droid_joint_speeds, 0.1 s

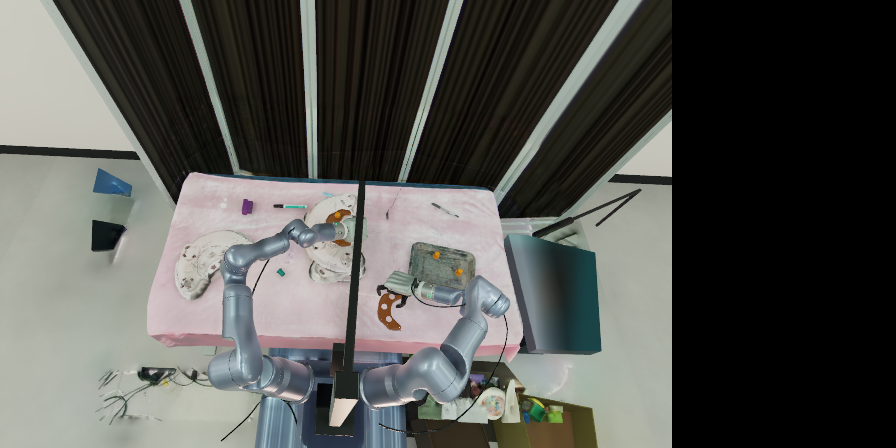R joints 52 -78 -17 -64 -114 59 32, 330 -184 55, -47 35 -81, 52 85 6, 64, tips -24 82 131, -37 138 141, -40 79 98, -50 82 79, -68 78 74. L joints -82 -84 -36 -63 69 -17 58, 516 -17 193, 32 33 -89, 21 -94 -27, 82, tips -8 74 133, 4 146 142, 15 78 86, 28 81 72, 46 79 68. Camera -146 24 1382, 51 0 -86, 4 -100 3

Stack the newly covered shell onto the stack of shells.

[0.13, -0.17, -0.07, 0.32, -0.11, 0.02, 0.08, 0.34, 0.000, 0.000, 0.000, 0.000, 0.000, 0.000, 0.000, 0.000, 0.000, 0.000, 0.000, 0.000, 0.000, 0.000, 0.000, -0.36, -0.28, 0.57, 0.47, 0.10, 0.34, -0.66, 0.36, 0.000, 0.000, 0.000, 0.000, 0.000, 0.000, 0.000, 0.000, 0.000, 0.000, 0.000, 0.000, 0.000, 0.000, 0.000]
